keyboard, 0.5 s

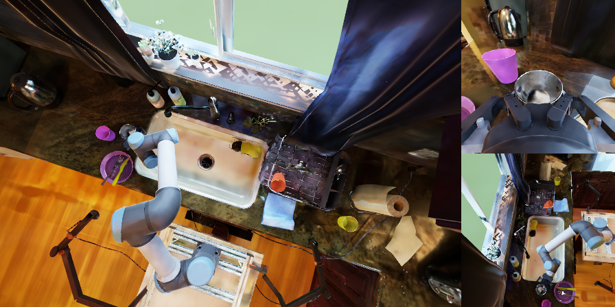R -577 1242 318, -63 45 64, 71 -1 70, 76. Camera 1271, 0 99 16, 100 0 0

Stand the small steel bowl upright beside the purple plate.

> d2 r1 s2 z9
